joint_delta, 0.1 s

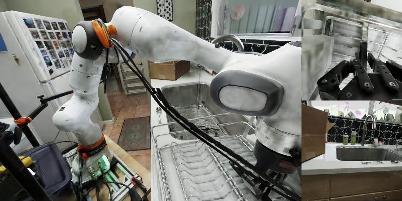R joints -48 29 -32 -93 18 116 -149, 185 -648 297, 0 0 -100, -89 45 1, 27. Camera -122 -626 682, 60 67 -44, 70 -70 -13

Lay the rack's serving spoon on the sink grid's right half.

R499498502501498497498473
